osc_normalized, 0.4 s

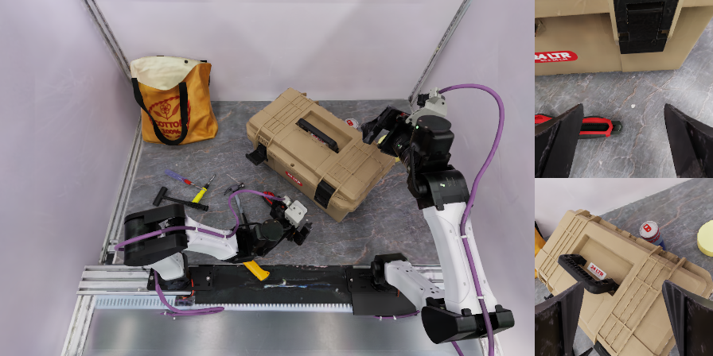R 306 -255 354, 95 8 -32, -6 -92 -40, 82. L 176 -62 105, 70 -67 -25, -70 -71 -6, 80. Camera -166 9 954, 49 3 -87, 1 -100 -3

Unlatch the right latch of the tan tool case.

[0.000, 0.000, 0.000, 0.000, 0.000, 0.000, -1.00, 0.030, -0.086, -0.026, 0.001, -0.010, 0.000, -0.96]
